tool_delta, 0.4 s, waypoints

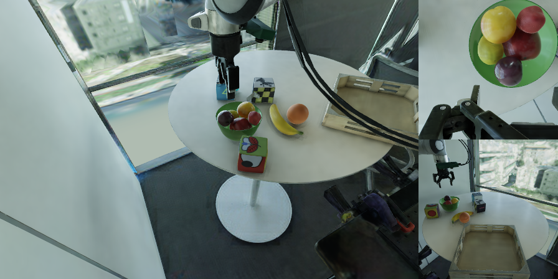R 22 327 520, 0 100 2, 23 2 -97, 85. Camera 513, -6 71 70, 100 9 0

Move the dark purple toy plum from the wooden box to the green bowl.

R501504492498499500503
